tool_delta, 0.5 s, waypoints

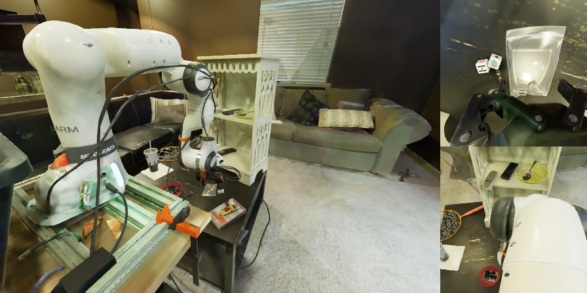R -58 659 884, 2 98 17, -99 0 12, 85. Camera 674, 0 41 91, 100 0 0

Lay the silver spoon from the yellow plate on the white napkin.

R496500508500501499501
